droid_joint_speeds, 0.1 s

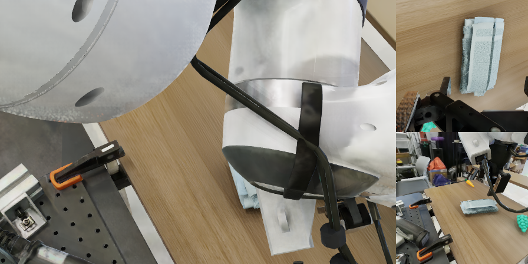R joints -39 16 27 -130 23 144 -20, 537 -56 163, 10 35 -93, 21 91 36, 90. Camera 265 -291 811, 23 45 -86, 89 -45 0

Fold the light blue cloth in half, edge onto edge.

[0.02, 0.00, -0.02, 0.01, -0.03, -0.02, 0.02, 0.00]
